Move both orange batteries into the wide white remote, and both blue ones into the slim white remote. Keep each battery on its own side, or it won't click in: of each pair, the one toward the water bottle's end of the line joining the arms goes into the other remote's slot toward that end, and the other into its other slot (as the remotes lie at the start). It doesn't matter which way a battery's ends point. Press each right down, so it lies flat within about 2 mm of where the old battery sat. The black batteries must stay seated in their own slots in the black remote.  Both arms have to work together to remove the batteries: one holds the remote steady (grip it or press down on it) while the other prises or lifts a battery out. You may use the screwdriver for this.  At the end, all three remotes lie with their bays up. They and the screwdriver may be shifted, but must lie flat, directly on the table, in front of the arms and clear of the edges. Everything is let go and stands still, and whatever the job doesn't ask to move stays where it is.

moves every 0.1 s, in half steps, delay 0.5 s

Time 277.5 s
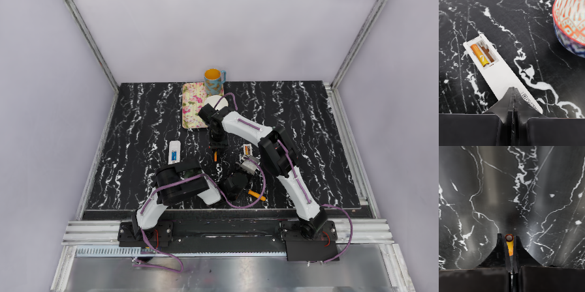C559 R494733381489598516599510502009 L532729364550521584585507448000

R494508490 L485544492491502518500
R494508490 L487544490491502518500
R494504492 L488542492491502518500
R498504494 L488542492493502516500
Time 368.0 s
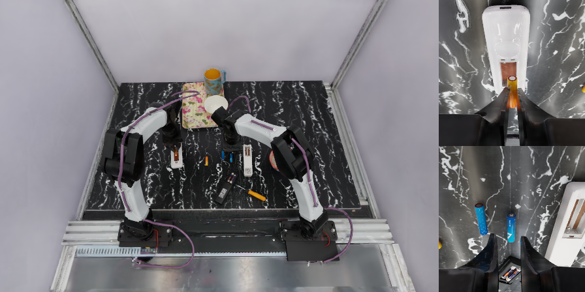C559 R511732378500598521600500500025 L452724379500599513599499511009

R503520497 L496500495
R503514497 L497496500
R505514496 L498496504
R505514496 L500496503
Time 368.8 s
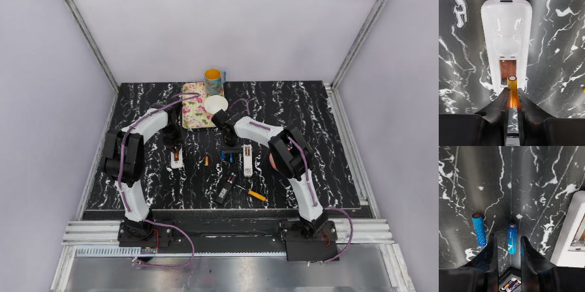C559 R511736378500598522600500500025 L452724377499599512599500513009

R500502500500500500475 L500510503
R500502500500500500475 L500520503
R498502501498500501484 L500530503
R497500500498500501492 L501536504
R497500500498500501492 L501536507
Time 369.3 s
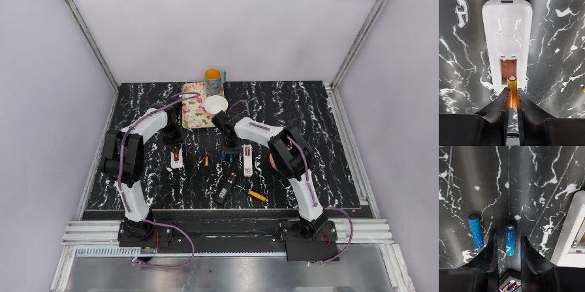C559 R512737378500598521600500500025 L452724378499599512599500513009

R497500500498500501492 L503534510
R503470500501500502492 L502530509
R507440502 L501526507
R510418502 L501526504
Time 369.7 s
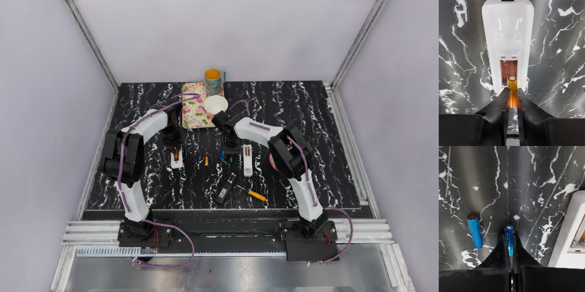C559 R512737378500598521600500500009 L452725377498599512599500513009

R534408513506502500492 L500524503
R556404523511500504492 L500524503
R572410526514500504492 L500522500
R580428527514498501492 L500516500
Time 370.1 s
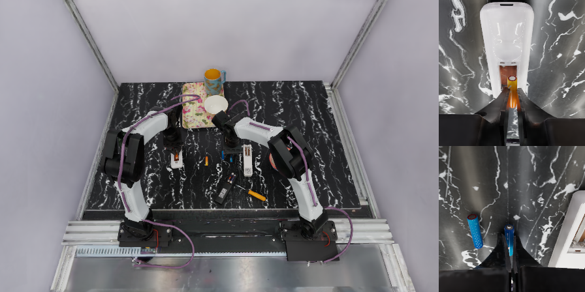C559 R512737378501598521600499500009 L452727377499599513599499513009

R569452520513496500492 L500506500
R555470516510494499492
R544474515510494499492
R534470518513494500492
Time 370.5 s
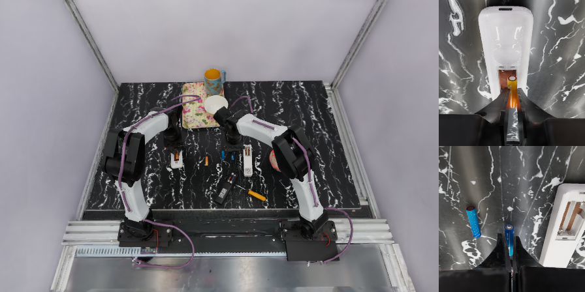C559 R515731379501598522600500498009 L452729378499599513599500513009

R523464518514494501492
R520464517514494501492
R520468517513496502492
R521472516513496502492
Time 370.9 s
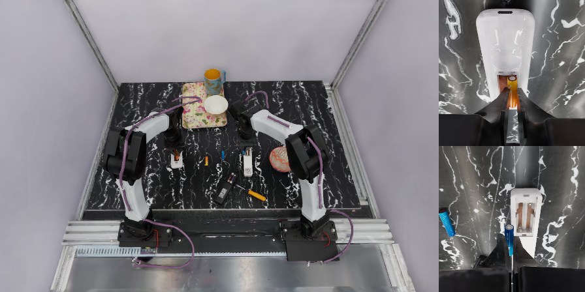C559 R526728382502597523600499496009 L452731378499599512599500513009

R523474515513496502492
R521474516514496501492
R514470514513496502492
R509466514513496502492
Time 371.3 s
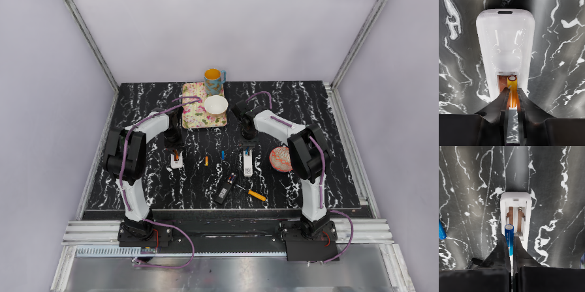C559 R529728383501597524600499497009 L452731378499599512599500513009

R506464513513496502492
R506464510511496501492
R505464509511496501492
R505464509511496501492
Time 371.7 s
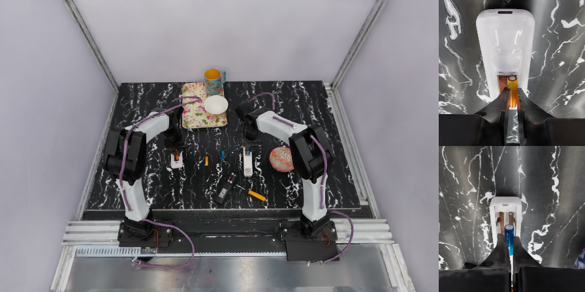C559 R531730383501597525600499497009 L452731378499599512599500513009

R505466509508498501492
R506478508507498499492
R507494505
R504504502
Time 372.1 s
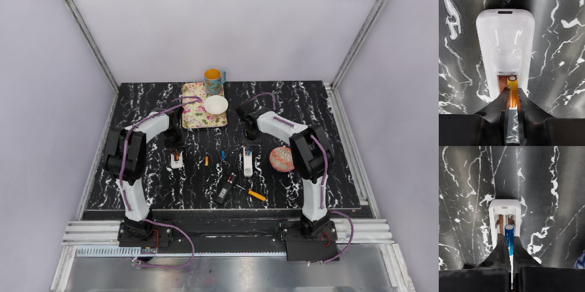C559 R531730384501597526600500498009 L452731378499599512599500513009

R503504500
R502504499
R499504498
R499504498
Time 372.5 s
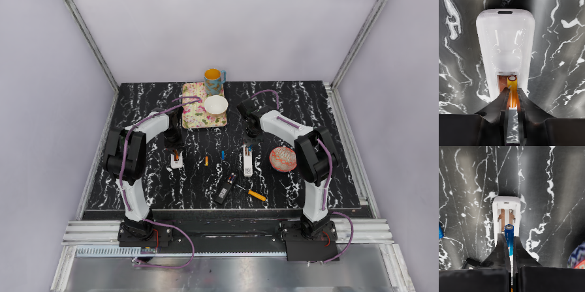C559 R532725385499595531600501499009 L452731378499599512599500513009

R499504498
R499504498
R499504498
hold
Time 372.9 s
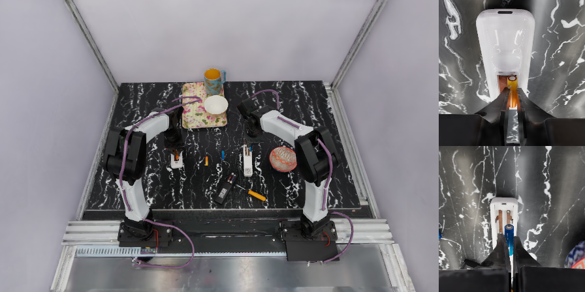C559 R532725385500595531600500500009 L452731378499599512599500513009

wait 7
R496508495498504501492 L500498503502500499514
R492512491498506501492 L500498503502500499514
R492524491498506501492 L500494503502500499513
R495534494 L501492502
R493532498 L501490502
R492526499 L501484502
R490520501 L500478503
R492518499 L501472504
R492518499 L501466507
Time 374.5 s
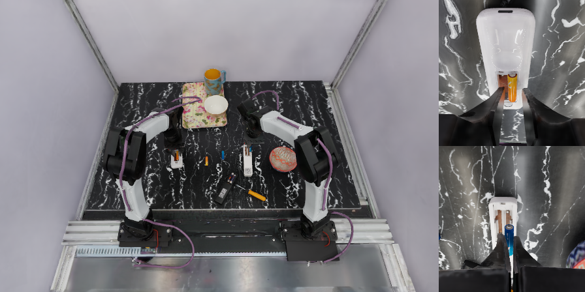C559 R533726385500595530600500498009 L452731378498599512599500513022

R493518498 L502470509
R493514498 L500472503496500498500
R493512498 L499476498490500498500
R495510497 L499482498490500498500
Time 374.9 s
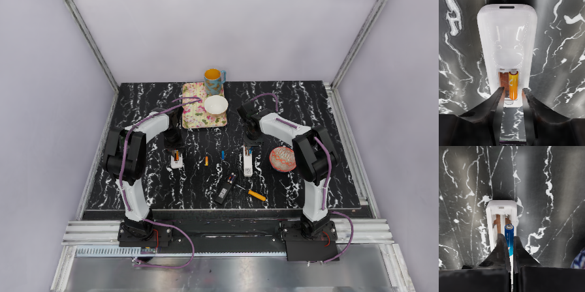C559 R532729385500595530600501497009 L452730377498599511599500513022

R495510497 L500494497492502499500
R495510497 L498506491492502499500
R495508497 L499510493492502499500
R495506497 L500510497494502500500
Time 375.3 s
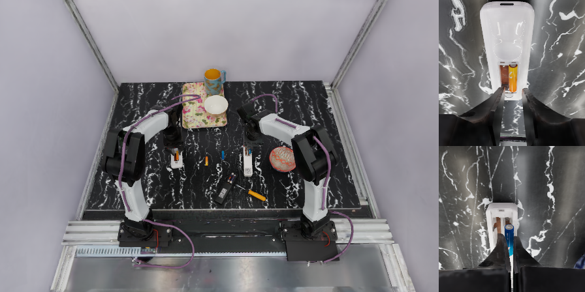C559 R532730385500595531600501497009 L452726377498599511599500513022

R497502497 L500510500
L501508502
L501506502
hold
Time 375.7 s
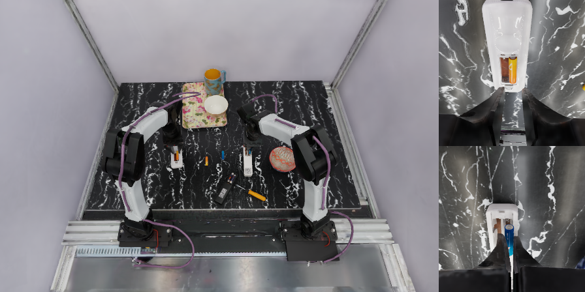C559 R532731385500595531600501496009 L452723377498600510599501513022

hold
hold
R500496500500500500514 L496504501502498499478
R500496500500500500514 L493506501500498500478
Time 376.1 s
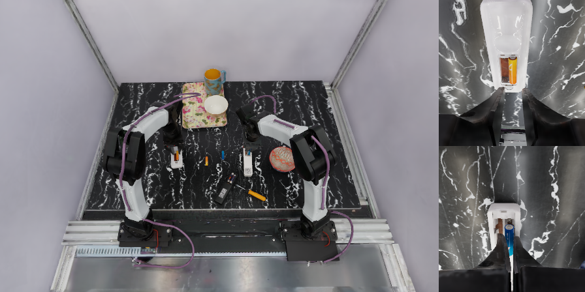C559 R532732384500595530600501496009 L452724377498600508599501512022

R500492500500500500512 L494514500500498500487
R500490500 L497522500
R500476500 L499528498
R500464500 L499532498
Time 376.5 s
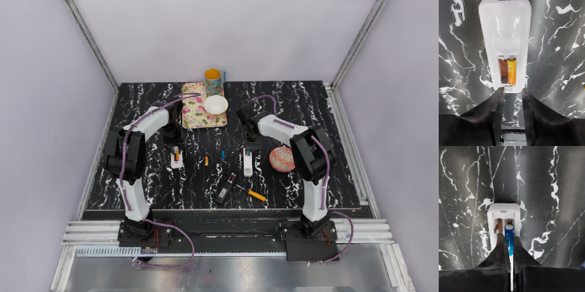C559 R532732384501595530600501496009 L452725377499600507599500512018

R500462500 L497530497
R497462505490500501500 L497528497
R495464507481500503500 L497524497
R495468507471500503500 L498524494
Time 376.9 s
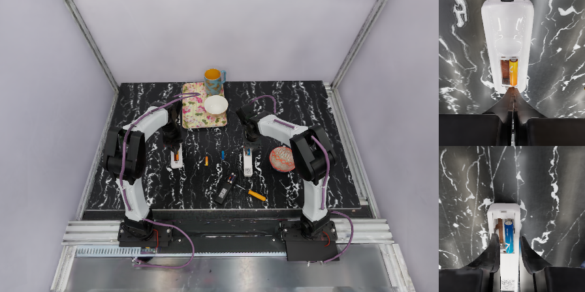C559 R532732384501595530600501496022 L452725377499600507599500513000

R499486496462498501500 L498524494
R509496482463498500500 L496524493
R509498477472498500500 L498524494
R509492474481496503500 L498528491
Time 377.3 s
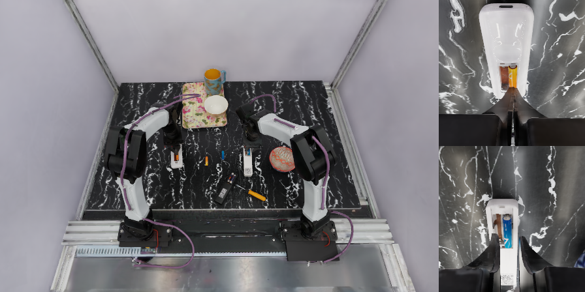C559 R532729384502596529600499496022 L452727378499600508599500513000

R504488483490496503500 L498532488497498500500
R501488492493496504500 L497534487496498501500
R500488494494496505500 L497534487494498502500
R500488497495496504500 L495536488494498502500
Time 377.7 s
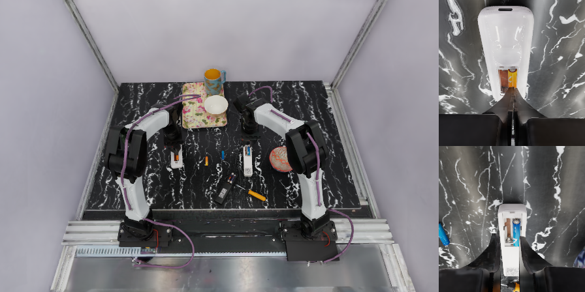C559 R530727387502598518600499496022 L452728378499600508599500513000

R500490500 L496534485494498502500
R500494500 L494530487494498502500
L494524487
L496524485
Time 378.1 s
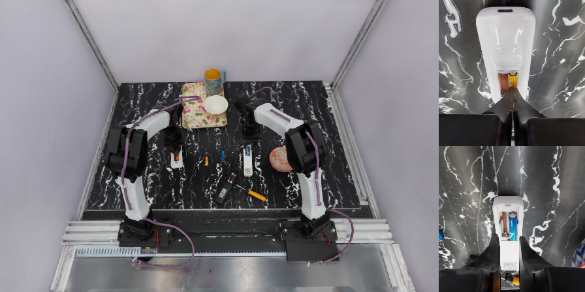C559 R531728384502599513600499496022 L452730378499600507599500513000

L496524485
L496524485
L496524485
L496524485
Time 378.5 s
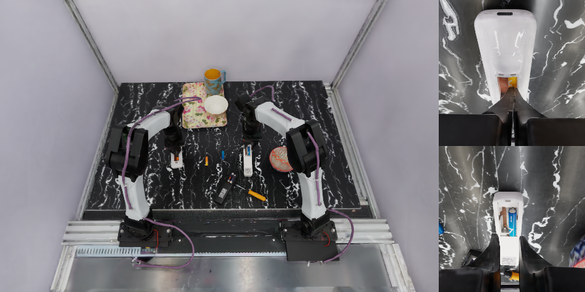C559 R531726384500599512600500498022 L452731378499600506599501513000

L496524485
L496524485
L496524485
L496524485
L496524485
L496524485
L496524485
L497524487
L496524485
L496524485
L496524485
R504502505500502500478 L496524485
R506504508502502499478 L496524485
R506512508502502499487 L496524485
R505520506 L496524485
R504526505 L496524485
R506532500 L496524485
R507534496 L498498494498500501500
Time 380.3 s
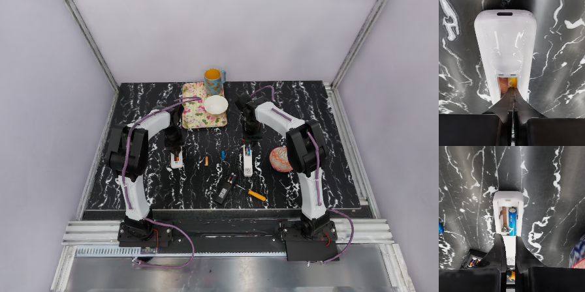C559 R531726384500599511600500498007 L452731378499600506599501513000

R509536492495500497500 L500472500
R509534492495500497500 L523452496503502500526
R511534491493502495500 L546436495508504501526
R511532488493502495500 L560430491513504500522
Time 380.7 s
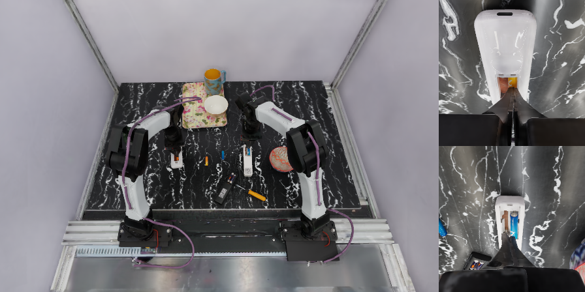C559 R530727386499599514600501497000 L452731378499600506599501513000

R511534488493500495500 L582438486516506500500
R511536488493500495500 L592446488517504499500
R511536488493500495500 L596458492518502500500
R509532489493500495500 L570468496516498500500
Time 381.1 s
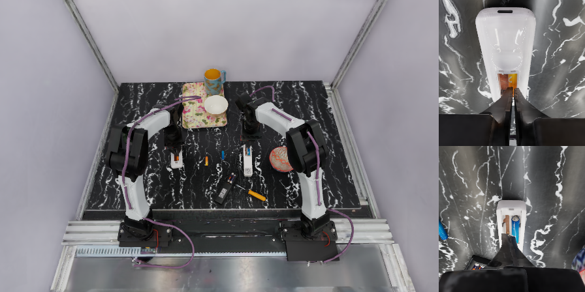C559 R530728386498599515600502497000 L453730378499600506599501512014

R511534488492500494500 L564474498517496501500
R511536485490502495500 L557480502517496501500
R511538485490500495500 L558482503517496501500
R510540484489500493500 L559482508518498500500
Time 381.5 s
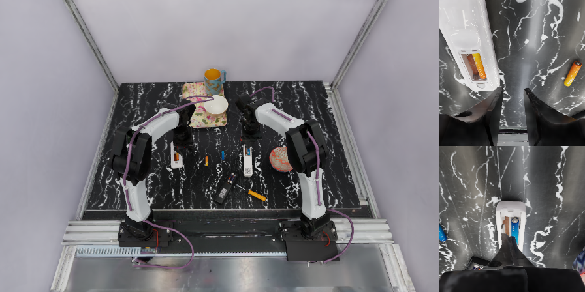C559 R530728386498599515600502497000 L464725375500600509600499507026

R511542483489500493500 L552486511517498499500
R510540484489500493500 L537488516516496500500
R511542483489500493500 L530496517513496500500
R513542481489500493500 L524500516513496500500
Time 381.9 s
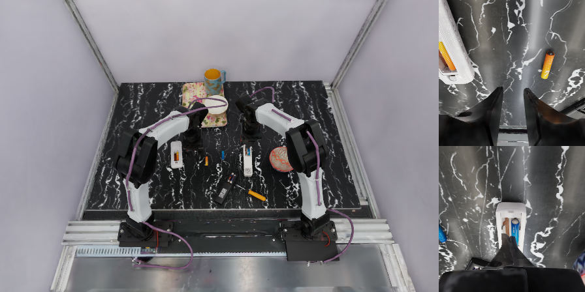C559 R530729386498599515600502497000 L473724372499599511600500505026

R513546481488500492500 L524504516513498500500
R514546480488500492500 L523506515513498500500
R514546480488500492500 L523510512511500501500
R514544480488500492500 L521512509511500501500
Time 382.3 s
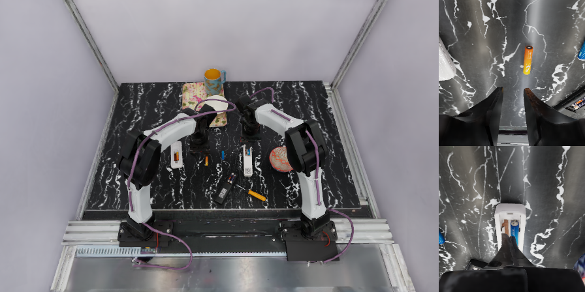C559 R530730386499599514600502497000 L480723371500599514600500504026

R514544480488500492500 L516510507510500502500
R514544480488500492500 L512506505508498501500
R514542480488500492500 L505504503507498502500
R514542480488500492500 L504504502505498503500
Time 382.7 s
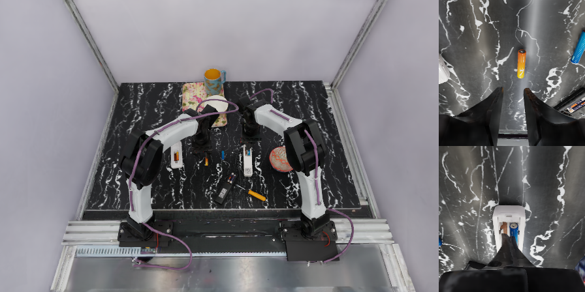C559 R530731386499599513600501497000 L482724372500599516600499505026

R514542480488500492500 L503504500505498503500
R514538480489500491500 L503504500505498503500
R513530481491500492500 L503504500
R513530481491500492500
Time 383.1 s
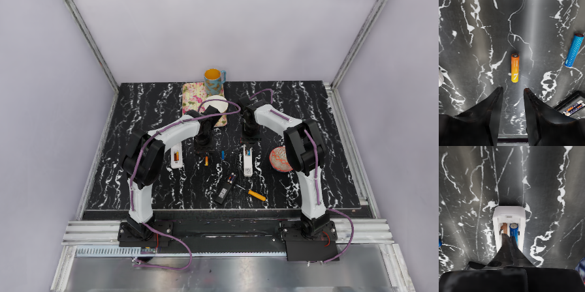C559 R530732386499599513600501497000 L484725373501598518600498504026

R514530483491502492500
R514530483491502492500
R514530483491502492500
R514530483491500492500
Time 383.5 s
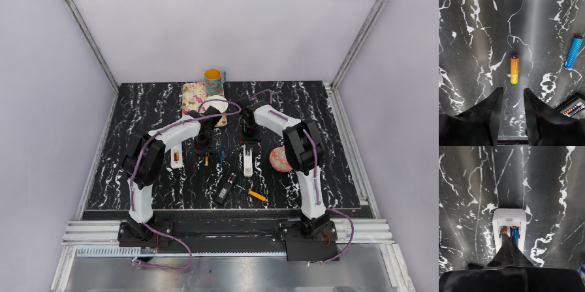C559 R530733386499599512600501497000 L484726373500598519600499505026

R514530483491500492500
R514530483491500492500 L502516499
R513530481491500492500 L503530497
R513530481491500492500 L503532497
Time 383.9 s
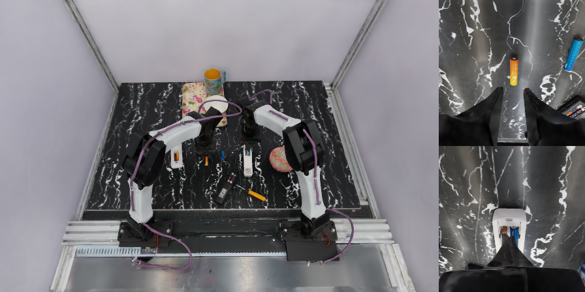C559 R530733386499599512600501497000 L484726373499598521600500505026

R513530481491500492500 L507532499
R516530481491502492500 L508530504
R516530481491502492500 L505526503
R516530481491502492500 L504524502
R514530483491500492500 L503522503
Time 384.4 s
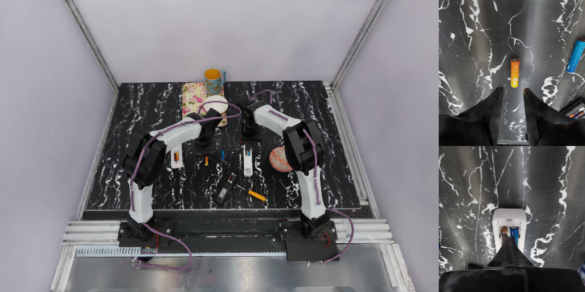C559 R530733386499599512600501497000 L484728373499598521600500505026

R513530481491500492500 L503524503
R513530481491500492500 L503522503
R513530481491500492500 L501522502
R514530483491502492500 L501522502
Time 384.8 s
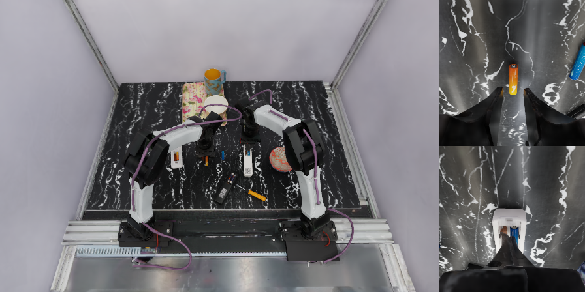C559 R530733386499599512600501497000 L484732372499598521600500505026

R516530481491502492500 L501518502
R516530481491502492500 L501514502
R513530481491500492500 L501510502
R513530481491500492500 L500506500
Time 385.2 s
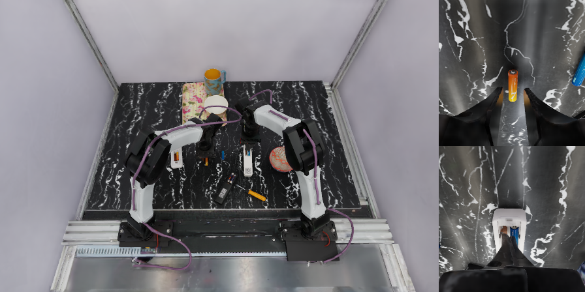C559 R530733386499599512600501497000 L484734373499598521600499505026

R513530481491500492500 L500506500
R516530481491502492500 L500506500
R516530481491502492500 L500506497
R514530483491500492500 L500504500
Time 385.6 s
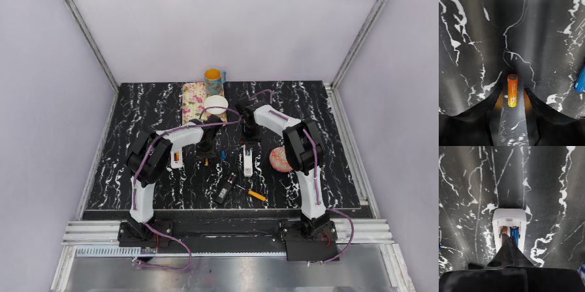C559 R530733386499599512600501497000 L485736373500598521600499505026

R513530481491500492500 L500504500
R513530481491500492500 L500504500498502501474
R516530481491500492500 L500502500498502501474
R516530481491502492500 L499502498498502501484
R516530481491502492500 L496502498498502501492
R513530481491500492500 L497500497498502501492
R513530481491500492500 L497500497498502501492
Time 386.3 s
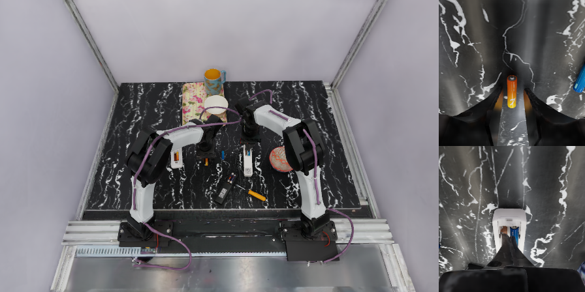C559 R530733386499599512600501497000 L485736373500598521600499505021

R507500489496500495500 L489458499498500501492
R500472500500500500500 L480416498501498502492
R482452497502500499526 L452408502503496503492
R465432493504498499526 L431402511510496499492
R450420493507498499522 L415412517512494498492
R427436485508498501500 L398438516511494501492
R414454476507498499500 L392466505505496503492
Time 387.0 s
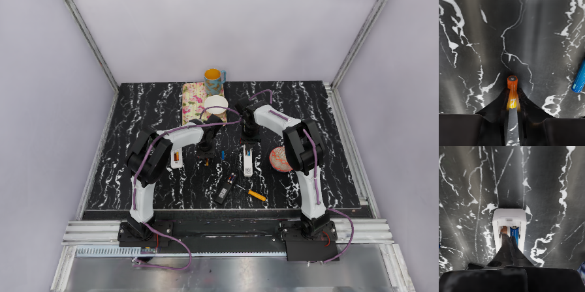C559 R530733386499599512600501497000 L485736373499598521600499505009

R410472474507500499500 L395480500504498505492
R436484480 L426480505506502500492
R446494486 L441476513510502499492
R455496491503506497500 L452474517513504497492
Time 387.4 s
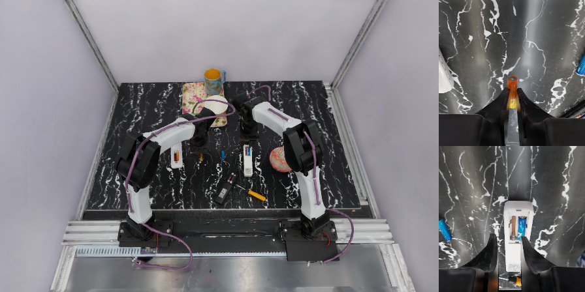C559 R526727386499599514600501498025 L477725374500597524600498508009

R452492496504506499500 L449476517513502497492
R450492490506502500500 L450476516513500497492
R454490489 L459476516512502495492
R468488493 L475476514510504497492
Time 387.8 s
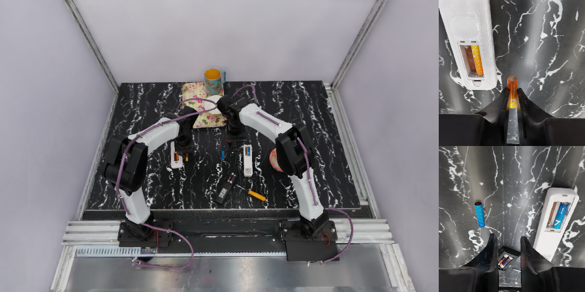C559 R514724383498598517600501502025 L463725373495597522599502512009

R477492498506504500500 L479480512510504497492
R484496500504504499500 L483484511509502495492
R484500500 L482486510509502495492
R480506498 L481486511510500494492
